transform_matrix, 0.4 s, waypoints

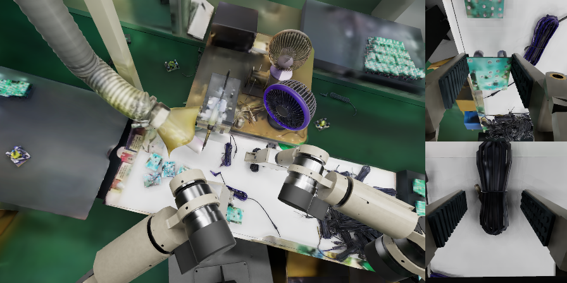R 499 -102 22, 23 3 -97, -32 -94 -11, 53. L 343 30 78, -13 -35 -93, 94 -35 -1, 41. Camera 325 140 703, 35 -13 -93, -11 -99 10
right matrix: 0.920 -0.317 0.232 0.499 -0.333 -0.942 0.033 -0.102 0.208 -0.107 -0.972 0.022; gripper: 0.053
left matrix: 0.321 0.937 -0.134 0.343 0.871 -0.348 -0.346 0.030 -0.371 -0.005 -0.929 0.078; gripper: 0.041

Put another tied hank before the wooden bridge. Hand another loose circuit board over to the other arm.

right matrix: 0.904 -0.368 0.218 0.484 -0.386 -0.922 0.042 -0.101 0.185 -0.122 -0.975 0.062; gripper: 0.054
left matrix: 0.321 0.938 -0.133 0.343 0.872 -0.347 -0.346 0.030 -0.370 -0.005 -0.929 0.077; gripper: 0.000
